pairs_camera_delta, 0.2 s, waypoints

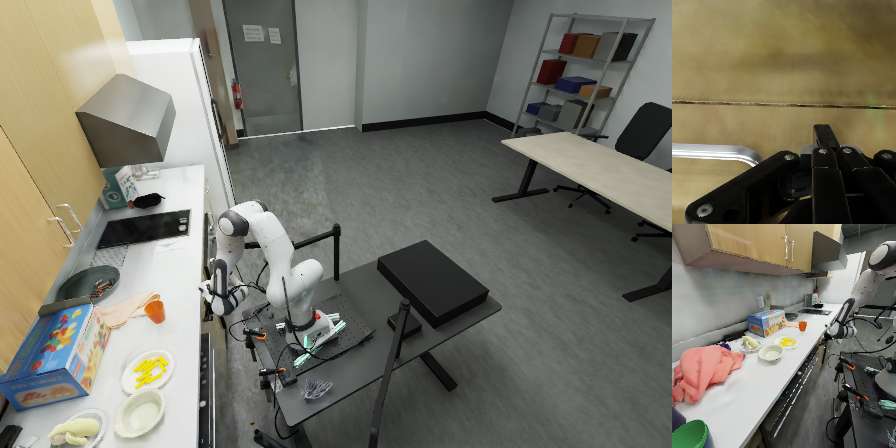R -638 468 1618, -43 76 49, 27 62 -74, 0. Camera 1377, 0 -82 -58

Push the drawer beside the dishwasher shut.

position x=-5 y=-1 z=-3 rotation rx=+0.0 ry=-0.7 rz=+0.6 grip=+1
